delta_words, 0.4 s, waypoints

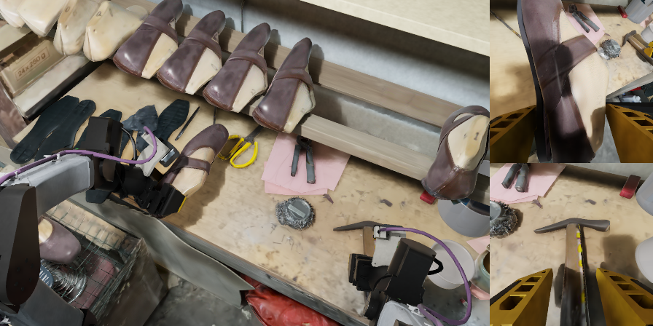R 270 775 331, 12 70 70, 99 -3 -14, 55. L -153 715 470, 65 71 28, 61 -27 -75, 85. Camera 814, 0 80 60, 100 -1 0

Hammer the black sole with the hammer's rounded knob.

R left 13 up 13 near 23 tipnear 4 ccw 1 tipleft 3 open 1 L right 11 up 2 away 5 tipnear 14 ccw 10 tipright 18 close 41
